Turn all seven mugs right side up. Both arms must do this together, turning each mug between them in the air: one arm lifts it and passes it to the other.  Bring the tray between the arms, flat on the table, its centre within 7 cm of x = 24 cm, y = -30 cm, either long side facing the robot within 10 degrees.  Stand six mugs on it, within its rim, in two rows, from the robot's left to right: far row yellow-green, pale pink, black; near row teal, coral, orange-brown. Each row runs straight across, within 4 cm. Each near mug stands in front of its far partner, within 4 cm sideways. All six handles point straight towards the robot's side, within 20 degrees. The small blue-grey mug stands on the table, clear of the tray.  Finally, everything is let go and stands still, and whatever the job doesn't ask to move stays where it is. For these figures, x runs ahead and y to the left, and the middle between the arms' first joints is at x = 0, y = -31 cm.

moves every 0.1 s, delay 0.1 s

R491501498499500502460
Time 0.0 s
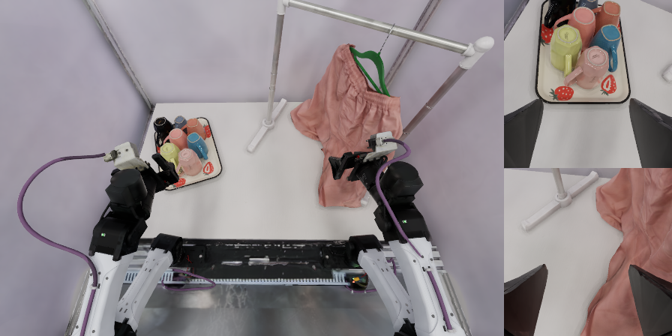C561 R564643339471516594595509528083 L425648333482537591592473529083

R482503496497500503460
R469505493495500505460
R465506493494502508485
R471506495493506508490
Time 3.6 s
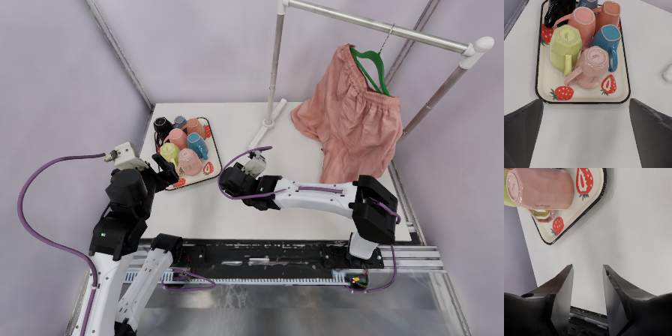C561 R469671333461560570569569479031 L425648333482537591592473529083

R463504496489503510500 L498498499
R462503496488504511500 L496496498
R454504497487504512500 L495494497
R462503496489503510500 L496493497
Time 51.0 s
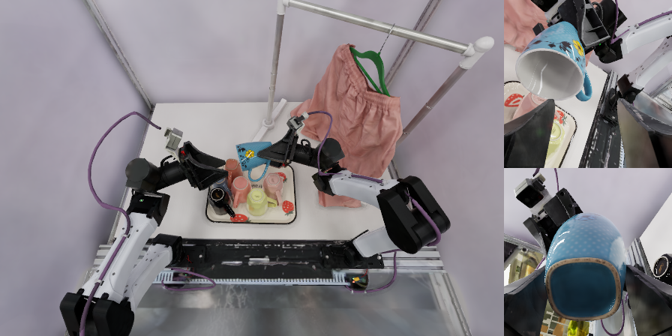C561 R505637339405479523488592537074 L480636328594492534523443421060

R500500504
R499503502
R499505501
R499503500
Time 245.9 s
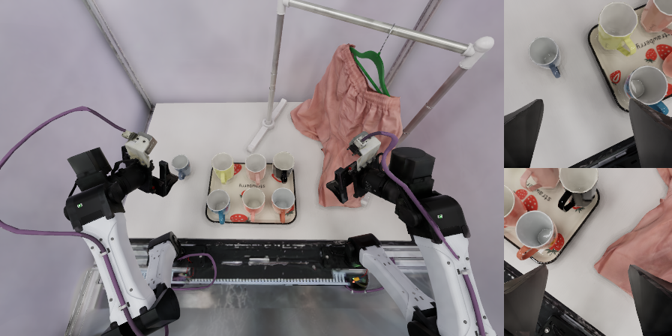C561 R558640319449553568581502559083 L431645329535557574592494461083

L498502501
L499501501
hold
hold
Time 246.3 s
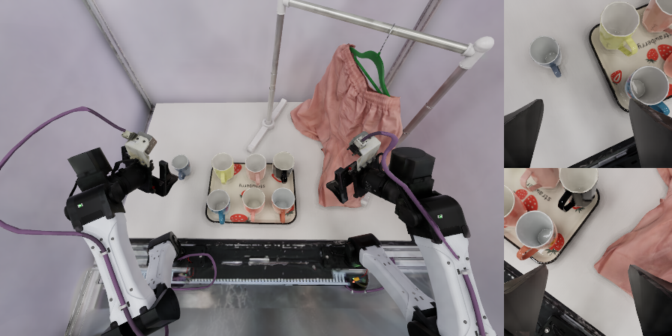C561 R557640319449553568581502559083 L430646329534558574592494462083

hold
hold
hold
hold
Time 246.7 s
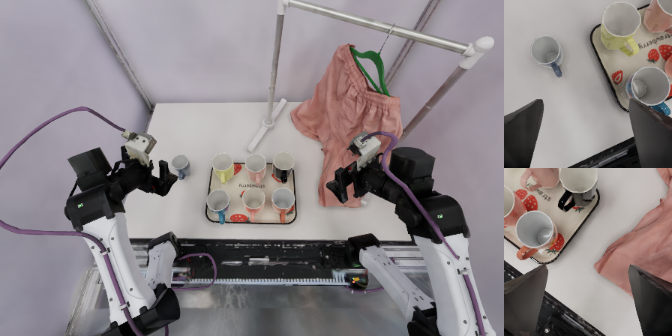C561 R557640319449553568581502559083 L430646329534558575593494463083

hold
hold
hold
hold
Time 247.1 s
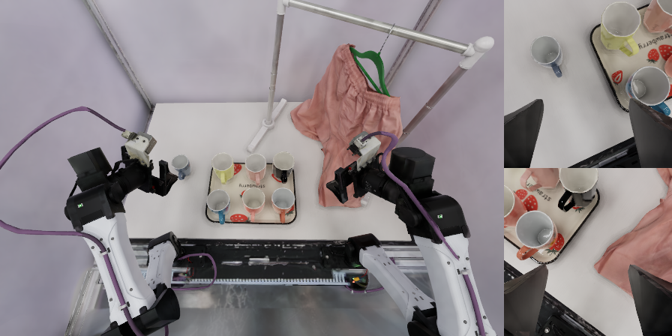C561 R557640319449553568581502559083 L430646329534558575593494463083

hold
hold
hold
hold
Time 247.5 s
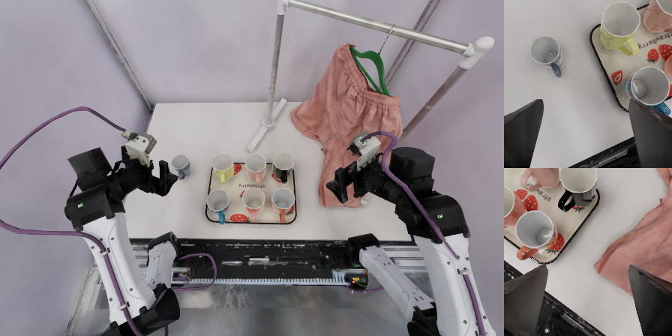C561 R557640319449553568581502559083 L430646329534558574593494462083

done
